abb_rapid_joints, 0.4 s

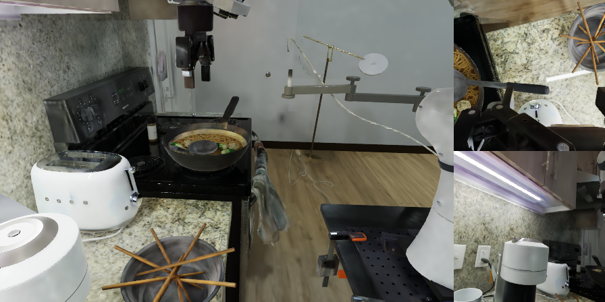R joints 58 39 -96 -98 38 92 -27, 559 -154 366, -1 2 -100, 26 96 1, 89. Camera 462 489 491, 4 -91 -41, -100 -5 0
MoveAbsJ [58.0,39.2,-95.7,-97.7,38.2,92.2,-27.1], vmax, fine, tool0;
g_MoveTo 88.7;

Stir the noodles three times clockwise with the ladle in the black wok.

MoveAbsJ [48.1,46.8,-90.0,-99.0,45.2,97.5,-11.3], vmax, fine, tool0;
